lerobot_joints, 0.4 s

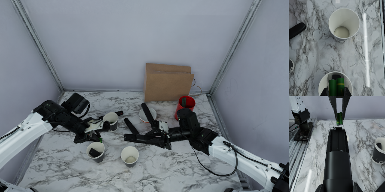R joints 39 80 57 -7 -47 -22, 223 -64 254, 1 94 -34, 100 -1 -1, 33. L joints -32 89 87 -72 27 53, 234 162 231, -1 -51 -86, -100 -1 1, 19. Camera -88 -29 853, 68 -2 -73, -1 -100 2
{"right_j1.pos": 38.6, "right_j2.pos": 79.7, "right_j3.pos": 56.5, "right_j4.pos": -7.0, "right_j5.pos": -47.4, "right_j6.pos": -22.0, "right_grip.pos": 36, "left_j1.pos": -31.5, "left_j2.pos": 88.7, "left_j3.pos": 87.4, "left_j4.pos": -72.0, "left_j5.pos": 27.0, "left_j6.pos": 53.4, "left_grip.pos": 20}

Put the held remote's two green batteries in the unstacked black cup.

{"right_j1.pos": 38.8, "right_j2.pos": 79.6, "right_j3.pos": 56.3, "right_j4.pos": -7.0, "right_j5.pos": -47.0, "right_j6.pos": -22.0, "right_grip.pos": 0, "left_j1.pos": -33.6, "left_j2.pos": 92.1, "left_j3.pos": 69.6, "left_j4.pos": -57.3, "left_j5.pos": 13.7, "left_j6.pos": 54.9, "left_grip.pos": 13}
